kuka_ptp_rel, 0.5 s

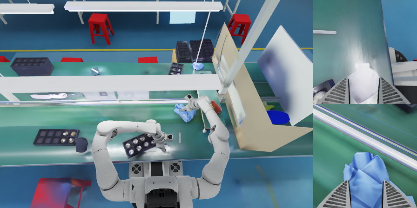R joints -18 -37 -67 -53 42 -53 32, 726 -253 99, 40 25 -88, 53 -85 -1, 61. L joints 4 26 100 -111 -59 63 -19, 366 -68 71, -5 -27 -96, -100 8 2, 55. Camera -106 37 1385, 57 -3 -82, -2 -100 2

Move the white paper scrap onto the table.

R: PTP_REL {A1 -1.65, A2 1.56, A3 -0.21, A4 3.27, A5 -0.58, A6 3.37, A7 -0.19}
R: GRIP(106.3)
L: PTP_REL {A1 -0.35, A2 -7.68, A3 6.50, A4 9.11, A5 9.05, A6 -9.69, A7 -8.08}
L: GRIP(14.7)
